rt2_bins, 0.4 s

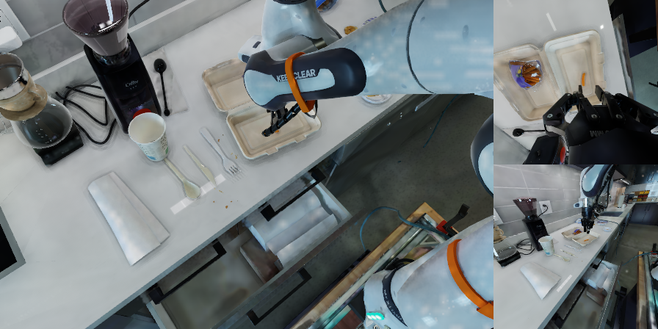R 500 -49 94, 0 2 -100, -89 46 2, 34. Camera 149 327 836, 34 -29 -89, -63 -77 0

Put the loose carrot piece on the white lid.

0 128 128 128 130 128 127 153
